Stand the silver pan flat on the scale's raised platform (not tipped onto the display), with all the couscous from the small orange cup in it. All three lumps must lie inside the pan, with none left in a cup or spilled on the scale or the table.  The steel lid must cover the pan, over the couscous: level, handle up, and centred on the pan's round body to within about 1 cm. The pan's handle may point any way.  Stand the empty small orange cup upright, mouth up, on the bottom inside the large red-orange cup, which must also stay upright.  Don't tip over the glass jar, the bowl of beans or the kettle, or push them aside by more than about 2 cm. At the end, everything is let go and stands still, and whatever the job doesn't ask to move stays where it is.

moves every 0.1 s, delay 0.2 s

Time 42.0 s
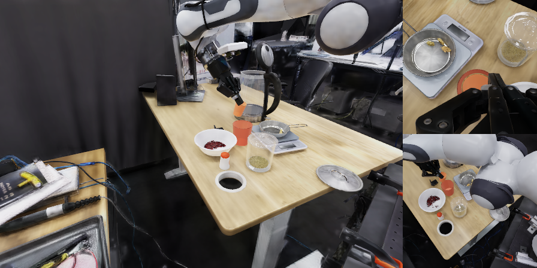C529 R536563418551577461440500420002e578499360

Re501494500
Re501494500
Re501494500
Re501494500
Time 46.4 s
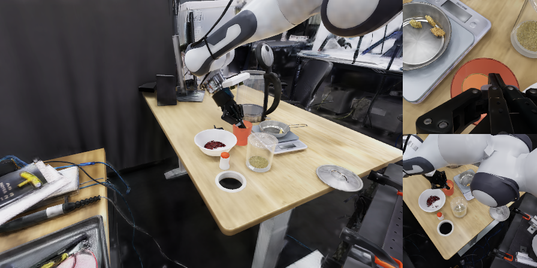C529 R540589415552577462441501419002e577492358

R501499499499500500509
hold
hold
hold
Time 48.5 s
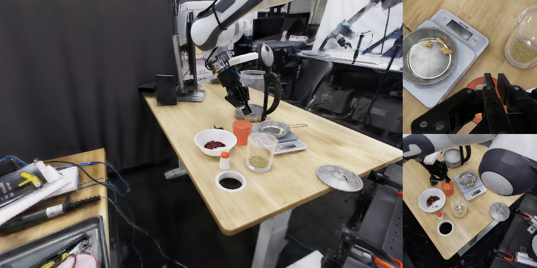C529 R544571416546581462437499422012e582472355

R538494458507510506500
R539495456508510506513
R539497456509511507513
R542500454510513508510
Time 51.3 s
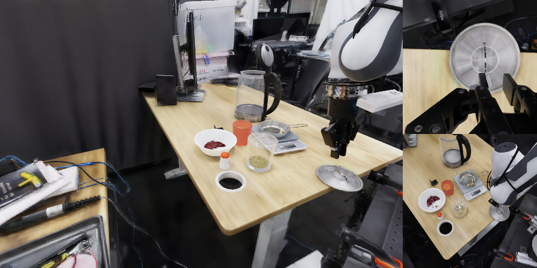C529 R600587369509598482409500458026e621427321

R507508490
R507508491
R505506492502499502500
R504504493502499502500
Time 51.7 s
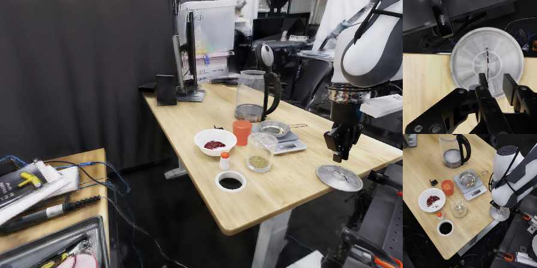C529 R602589368508598482409500458026e620427322

R503502493502498501500
R502500494502498501500
R502500494502498501500
R502500494502498501500
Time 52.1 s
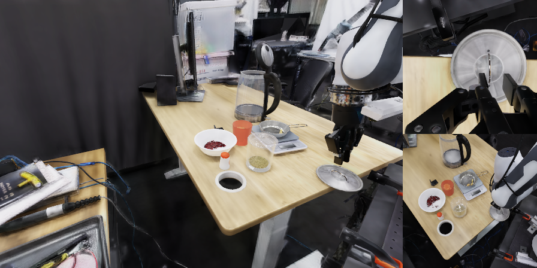C529 R603591367508598482409500458026e619428323

R502499494502498501500
R501498495
R499497497
R498496499
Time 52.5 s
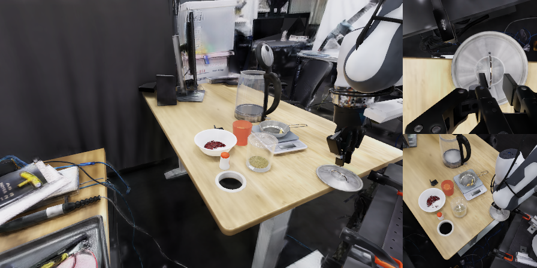C529 R604591366508598483409500458026e619427323

R499496500
R500497501
hold
hold
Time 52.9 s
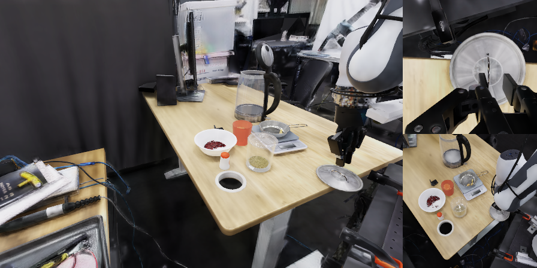C529 R603591366507598484410500457026e620427322

hold
hold
hold
hold
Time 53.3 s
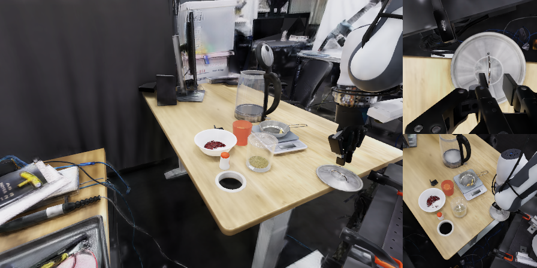C529 R603590366507599484410500456026e620427322

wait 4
R500510499
R501519498
R501525498
R501530500
R502528503
R502526505
R501518507
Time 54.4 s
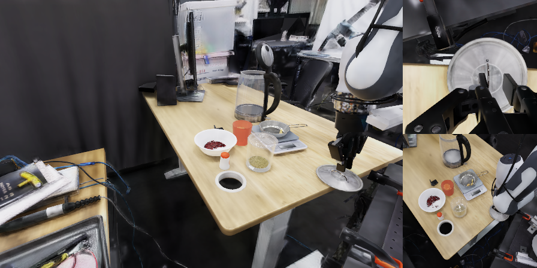C529 R604595364508598483410500457026e617429326

R500512508
R499508508
R498505508
R498504508502500502475
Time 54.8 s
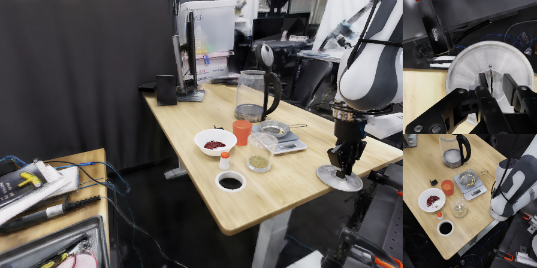C529 R604600363509598482410500457026e613432331

R499504507501500501475
R500503504501500501478
R501502502500500500488
hold
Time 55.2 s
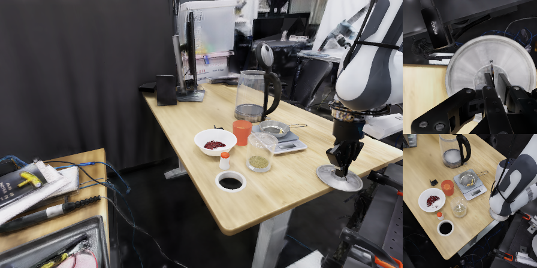C529 R604600365507598484410500457008e612432332

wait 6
R500491500
R500480500
R493465515
R484451527
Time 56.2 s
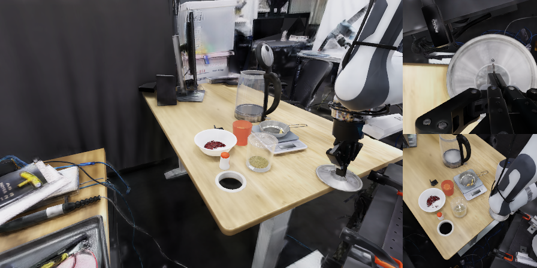C529 R604600365507598484410500457003e612432332

R477448534500505500497
R474451536500509501497
R476458534500511500497
R485471520499509499497
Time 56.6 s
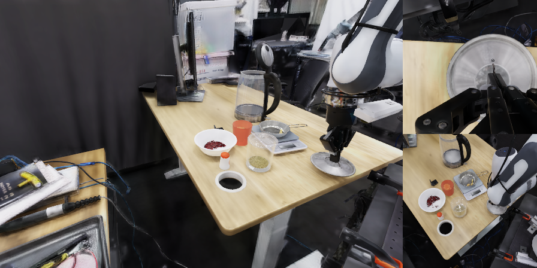C529 R600592374507599485410499457003e616430328

R486476521498509498497
R485478523498510498497
R482477530498512498497
R486482523498510498497
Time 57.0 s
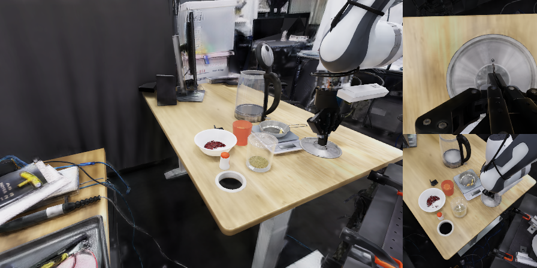C529 R595584384504599485406498465003e618428326

R485485526498511498497
R484487528498512498497
R480486534498513498497
R484488525497511498497
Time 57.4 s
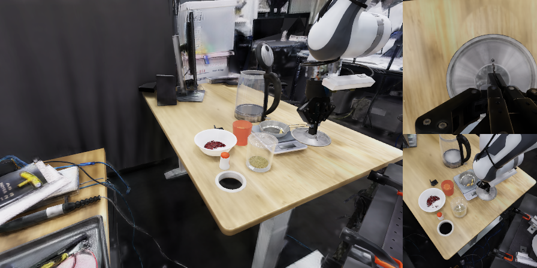C529 R590580393503599485404499472003e617429327

R483490527497511498497
R483491530497512498497
R480491536497513498497
R485492527497511498497
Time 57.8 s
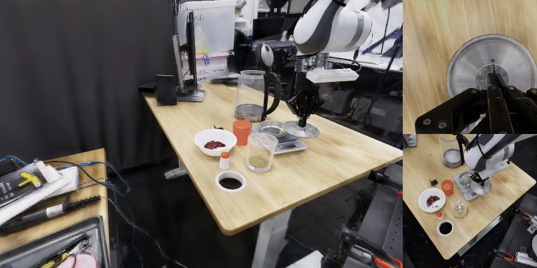C529 R585578403502599485402499481003e613432332

R484495529497511498497
R484498531497512498497
R482499537497514498497
R486498528497511498497
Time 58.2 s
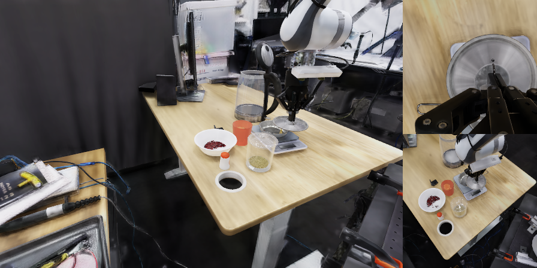C529 R580577413500599485401499489003e609436337

R488505525498511498497
R490510520498510499497
R491512517497510499497
R492511516497509499497
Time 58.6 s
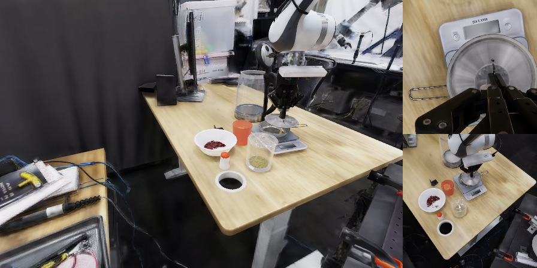C529 R576580422499599485400499498003e605441343

R492508514498509499497
R493502508498507499497
R494500503498505499497
R495499499498504499497
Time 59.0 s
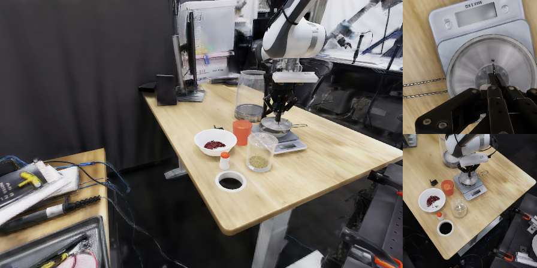C529 R575585427498599484400499504003e602446348

R496500497498504499497
R496501496498504499497
R496501496498504499497
R496503496498503500497
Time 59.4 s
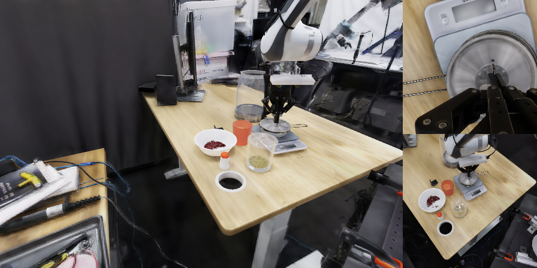C529 R574587429499599484400499505003e601448349

R497505496498503500497
R497505495498503499497
R497505495498503499497
R497505495498503499497
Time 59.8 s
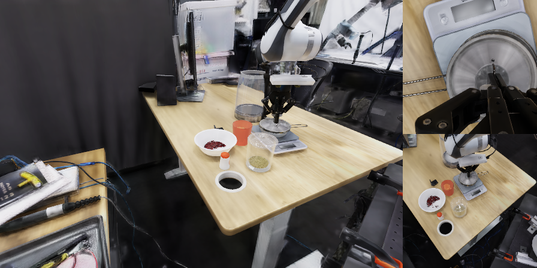C529 R574587429498599484400499505003e601448350

R497505495498503499497
R497505495498503499497
R497505495498503499497
R497505495498503499497
R497505495498503499497
R497505495498503499497
R497505495498503499497
R497505495498503499497
R497505495498503499497
R497505495498503499497
R498501496498503499497
R499496498498503499497
R497496495498503499497
R495495493498503499497
R495495493498503499497
R495497493498503499497
R495498493498503499497
R495500493498503499497
R495501493498503499497
R495503493498503499497
R495504493498503499497
R495504493498503499497
R495504493498503499497
R495504493498503499497
R495504493498503499497
R495504493498503499497
R495504493498503499497
R495504493498503499497
R495504493498503499497
R495504493498503499497
R495504493498503499497
R495504493498503499497
R495504493498503499497
R495504493498503499497
R497498495498503499497
R498492496498503499497
R497490495498503499497
R495488493498503499497
R495488493498503499497
R495488493498503499497
R496488493498503499497
R496488493498503499497
R497489493
R498490494
R500493496
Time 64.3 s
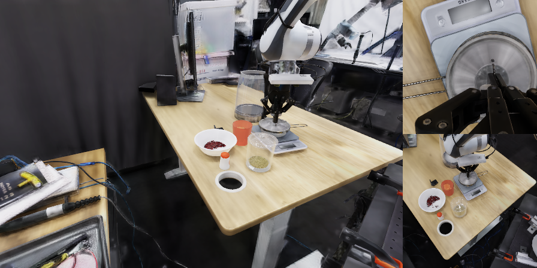C529 R573586428498599483400499507003e601448349

R503496497
R505499498
R505502498
R505502498
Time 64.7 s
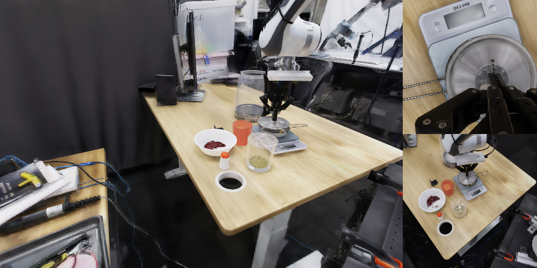C529 R572584427498598482400499509003e601447348

R504502499
R502501500
R501500501
R501499502
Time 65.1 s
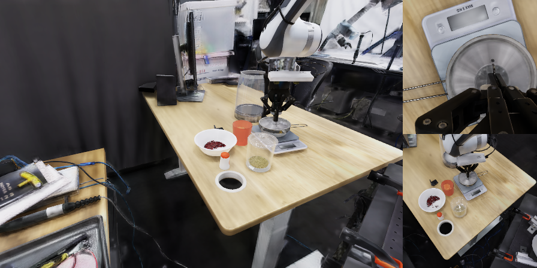C529 R572584427499598482400500508003e601447348

R500499502
hold
hold
hold
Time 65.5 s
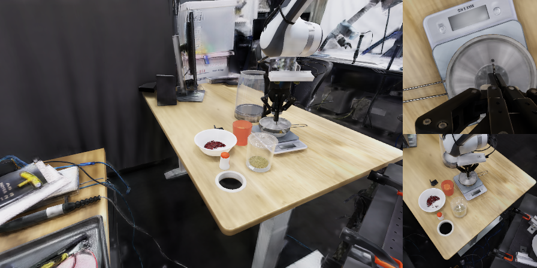C529 R573584427499598482400500508003e602446348

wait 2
R499504501
R499507502
R499509502
R499511502
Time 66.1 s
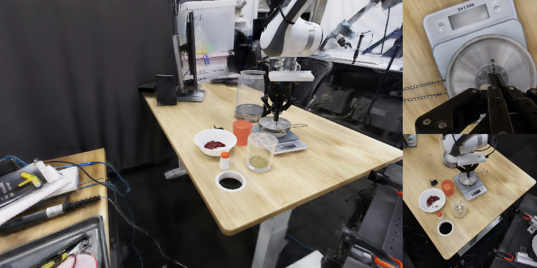C529 R573584427499598482400500508003e602446348

R498512502
R498513502
R497512502
R497512502
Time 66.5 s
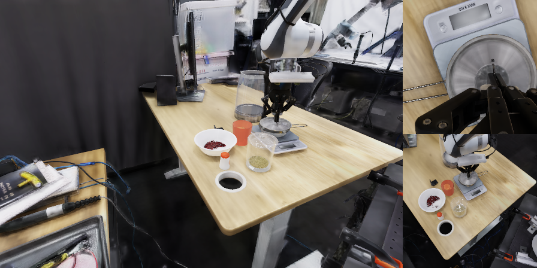C529 R573585427499599483400500508003e602447348

R496510502
R496509502
R495508502
R495507502
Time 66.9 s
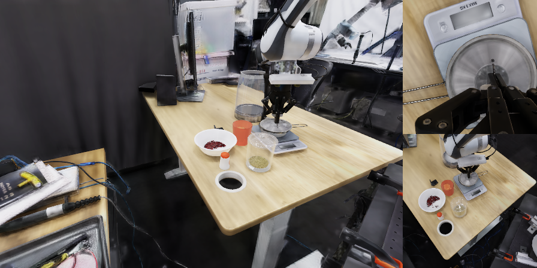C529 R574587427499599483400501508003e601447349

R495506502
R496505502
R496505502
R497505502
